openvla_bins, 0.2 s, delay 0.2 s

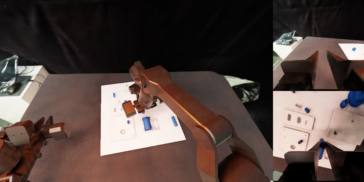R 32 82 531, -6 48 87, 90 -35 26, 12. L -343 109 435, -20 -57 80, 98 -16 13, 23. Camera 556, 1 -59 -81

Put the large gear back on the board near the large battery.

128 128 128 128 129 128 16 128 128 128 128 128 128 68
